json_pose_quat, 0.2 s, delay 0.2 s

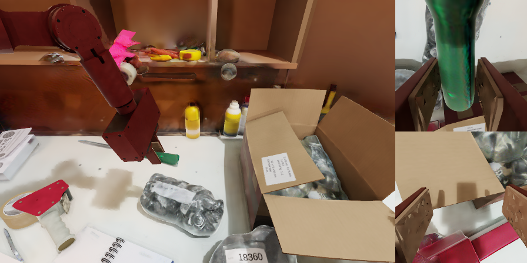R 361 -434 243, 37 56 -75, 90 -40 15, 53. L 522 95 244, 18 -25 -95, 97 -10 21, 25. Base. Camera 171 -2 535, 84 0 -54, 0 -100 1
{"right": {"position": [0.361, -0.434, 0.243], "rotation": [0.133, -0.770, -0.529, -0.331], "gripper": 0.053}, "left": {"position": [0.522, 0.095, 0.244], "rotation": [0.156, 0.742, 0.652, -0.017], "gripper": 0.025}, "base": [0.000, 0.000, 0.000]}

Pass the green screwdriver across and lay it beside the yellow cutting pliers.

{"right": {"position": [0.387, -0.319, 0.258], "rotation": [0.140, -0.743, -0.560, -0.338], "gripper": 0.052}, "left": {"position": [0.505, 0.073, 0.258], "rotation": [0.142, 0.784, 0.604, -0.015], "gripper": 0.000}, "base": [0.000, 0.000, -0.001]}
